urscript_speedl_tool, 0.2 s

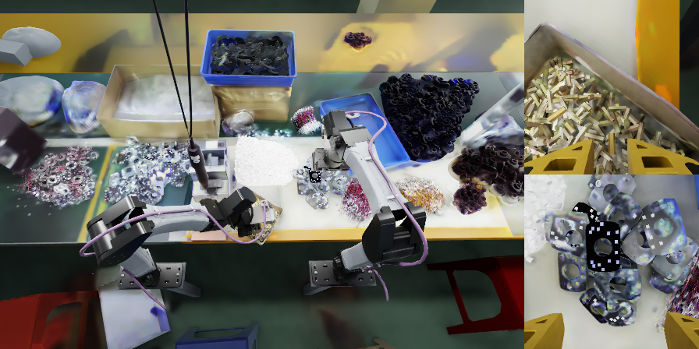R 217 786 439, 0 97 25, 100 0 2, 53. L 5 909 283, 62 78 9, 12 1 -99, 14. Camera 952, 1 89 46, 100 -1 0

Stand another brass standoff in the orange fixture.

speedl(in_tool([0.000, 0.000, 0.000, 0.00, 0.00, 0.00]), a=5) # right
rq_move(110) # right
speedl(in_tool([-0.009, 0.002, 0.008, 0.00, -0.02, 0.00]), a=5) # left
rq_move(215) # left
